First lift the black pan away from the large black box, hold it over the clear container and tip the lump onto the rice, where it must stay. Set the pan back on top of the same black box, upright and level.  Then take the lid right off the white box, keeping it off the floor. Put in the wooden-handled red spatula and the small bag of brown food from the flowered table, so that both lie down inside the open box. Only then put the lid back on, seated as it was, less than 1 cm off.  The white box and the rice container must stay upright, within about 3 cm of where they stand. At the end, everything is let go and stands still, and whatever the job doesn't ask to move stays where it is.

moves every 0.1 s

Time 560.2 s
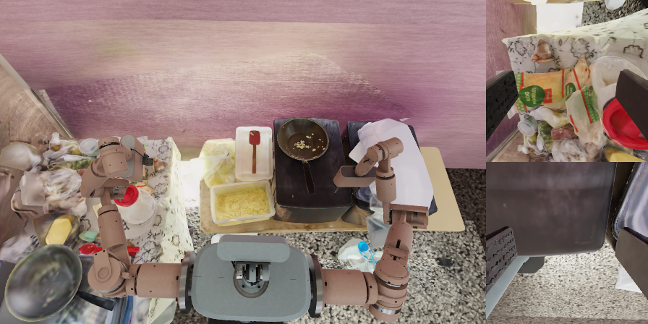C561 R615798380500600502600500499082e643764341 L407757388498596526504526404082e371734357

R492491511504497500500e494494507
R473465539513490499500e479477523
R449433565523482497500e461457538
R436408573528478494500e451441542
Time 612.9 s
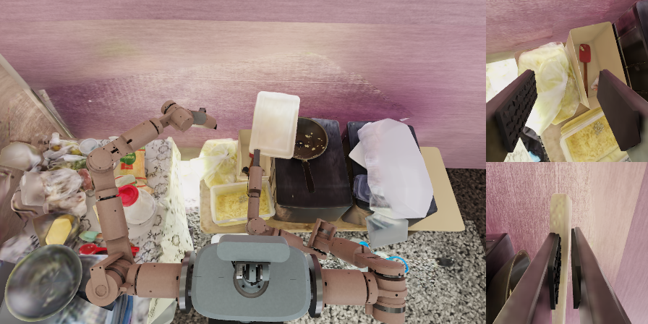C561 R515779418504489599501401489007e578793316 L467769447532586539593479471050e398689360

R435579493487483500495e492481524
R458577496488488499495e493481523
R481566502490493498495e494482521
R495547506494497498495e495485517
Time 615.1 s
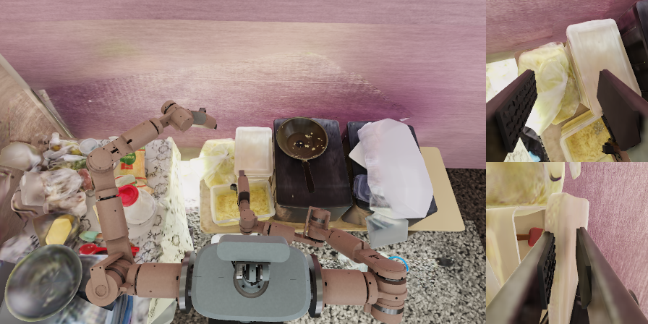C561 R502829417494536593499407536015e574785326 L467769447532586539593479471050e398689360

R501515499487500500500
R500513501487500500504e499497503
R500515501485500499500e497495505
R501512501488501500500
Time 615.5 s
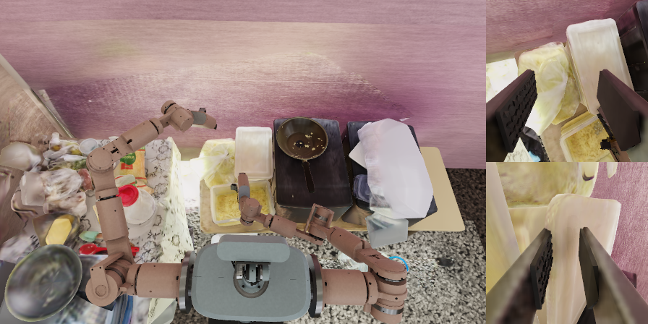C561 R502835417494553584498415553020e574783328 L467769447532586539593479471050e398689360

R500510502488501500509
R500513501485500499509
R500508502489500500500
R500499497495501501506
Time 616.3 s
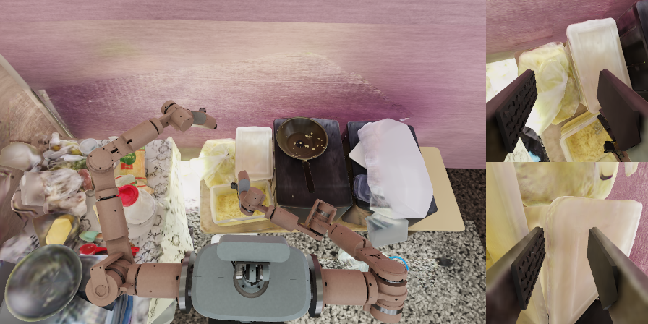C561 R502834414494566575498425566034e575780331 L467769447532586539593479471050e398689360

R500496493
R500494495500500500507
R501490494500500500507
R501487493
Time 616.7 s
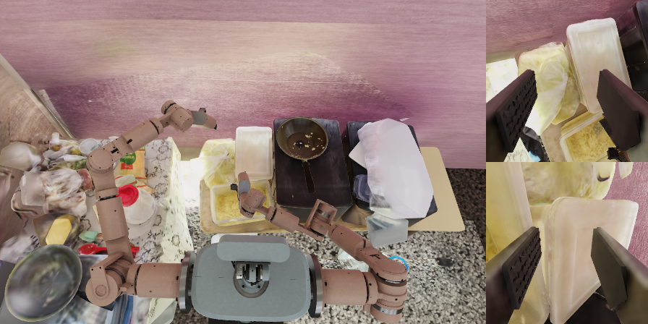C561 R503831411494566575498425566040e575781331 L467769447532586539593479471050e398689360

R501487494
R501488494
R501488493
R501487493e501494507
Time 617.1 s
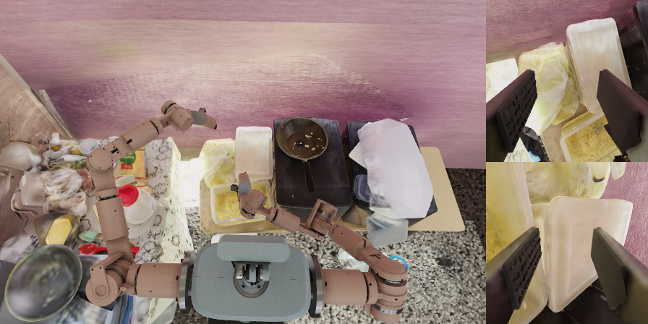C561 R503826408494566574498425566040e576781331 L467769447532586539593479471050e398689360

R500489495e501493507
R500493499
hold
hold
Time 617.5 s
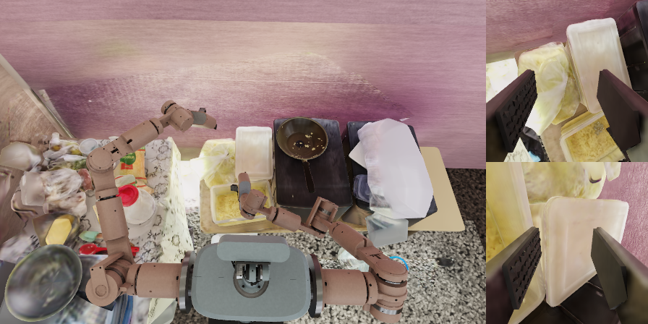C561 R503824407494566575497425566040e576779333 L467769447532586539593479471050e398689360

hold
hold
hold
hold
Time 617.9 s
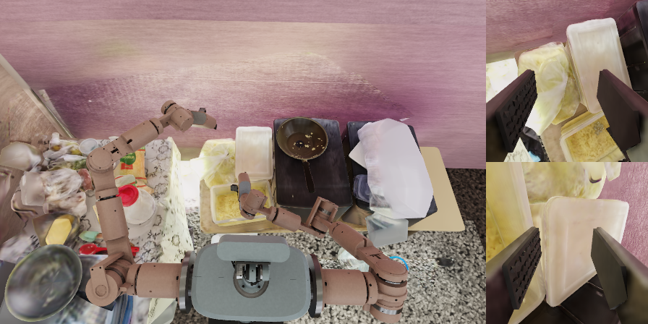C561 R503824407494566575497425566040e576779333 L467769447532586539593479471050e398689360

hold
hold
hold
hold
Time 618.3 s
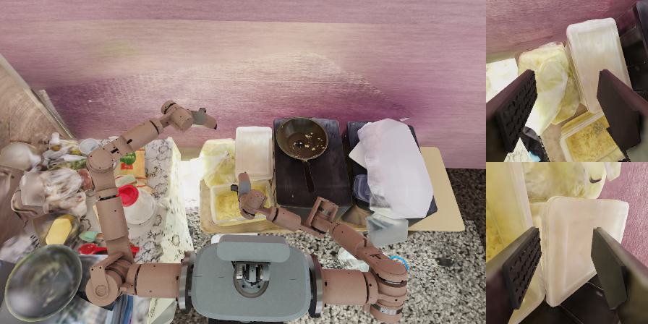C561 R503824407494566575497425566040e576779333 L467769447532586539593479471050e398689360

hold
hold
hold
hold
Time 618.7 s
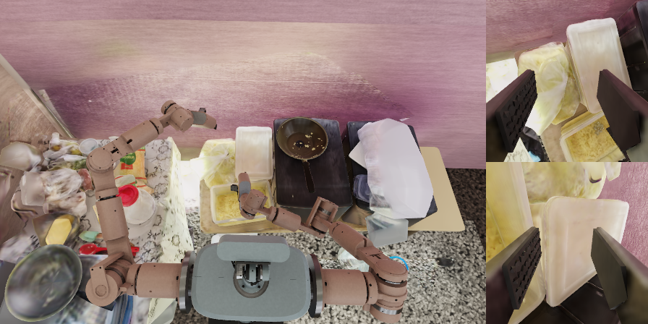C561 R503824407494566575497425566040e576779333 L467769447532586539593479471050e398689360

done
